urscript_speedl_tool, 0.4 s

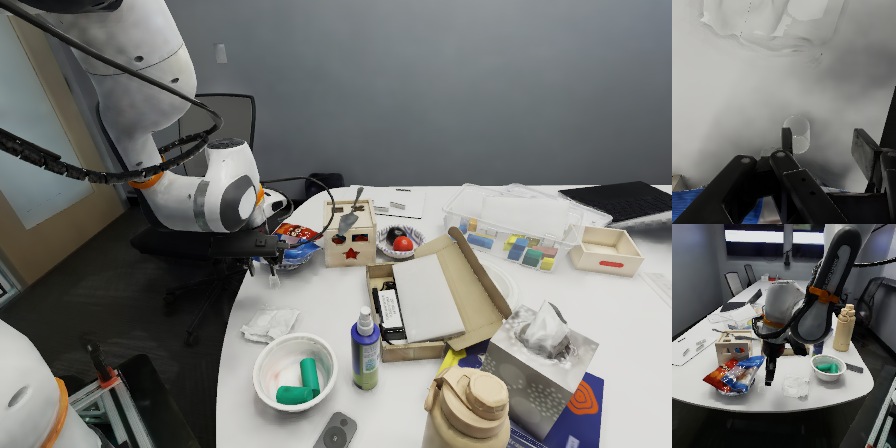R -204 527 625, 1 99 13, -100 1 3, 49. Camera 602, -2 54 84, 100 5 0

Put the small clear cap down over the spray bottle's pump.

speedl(in_tool([-0.036, -0.021, 0.034, 0.10, -0.19, 0.56]), a=5)
rq_move(115)
